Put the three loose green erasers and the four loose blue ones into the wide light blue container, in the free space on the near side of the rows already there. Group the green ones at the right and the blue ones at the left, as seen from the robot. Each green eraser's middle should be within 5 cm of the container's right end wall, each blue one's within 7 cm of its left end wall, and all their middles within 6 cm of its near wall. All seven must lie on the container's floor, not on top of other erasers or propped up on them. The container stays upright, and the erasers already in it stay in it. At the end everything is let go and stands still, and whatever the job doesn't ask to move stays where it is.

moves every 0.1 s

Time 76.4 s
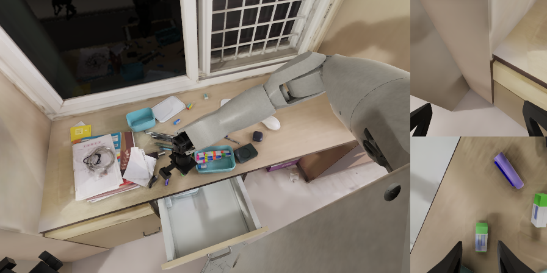C558 R476706334490599490430500572035e574598355 L369680246430560539556512582089e500651167 E443558

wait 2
R501502499
R500504500
R500505500
R500509500
R500511499500500499500
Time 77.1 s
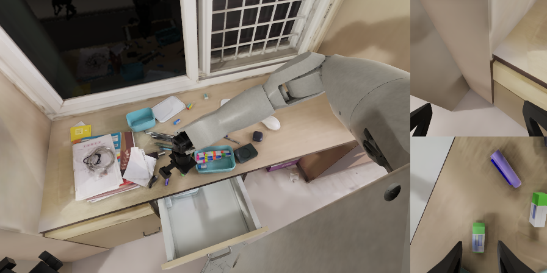C558 R475708335490599491431500572035e573599355 L369680246430560539556512582089e500651167 E443558

R500513499
R500513498
R501510498
R502509497
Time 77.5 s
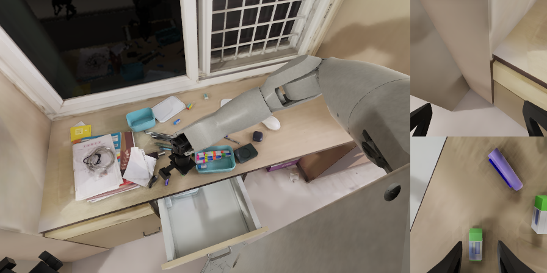C558 R475711335490599491431500572035e572600354 L369680245430560539556512582089e500651167 E443558

R502510497
R502510498
R502510497
R502510497
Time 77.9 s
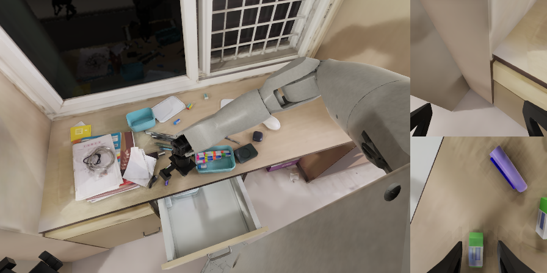C558 R475713335491599491431500572035e571601353 L369680245430560539556512582089e500651167 E443558

R501508498
R502506498
R502504498
R502504498
R501503498
